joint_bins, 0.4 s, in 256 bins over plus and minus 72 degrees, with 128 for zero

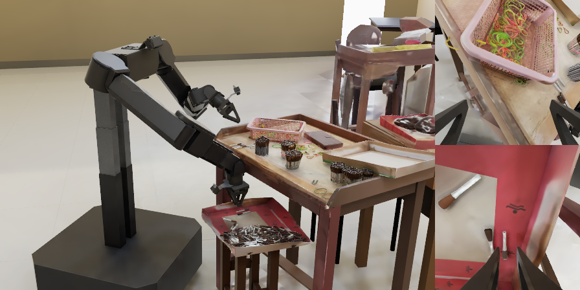R joints -64 13 112 -65 96 12 -49, 462 -50 -188, 7 7 -100, -73 68 0, 20. L joints 17 -36 -43 136 22 80 -67, 368 224 65, 78 -3 -63, 27 -89 37, 99. Camera 998 -1725 695, -33 88 -34, 94 35 0

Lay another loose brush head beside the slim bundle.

132 125 128 137 129 124 132 52 128 128 128 128 128 128 128 252
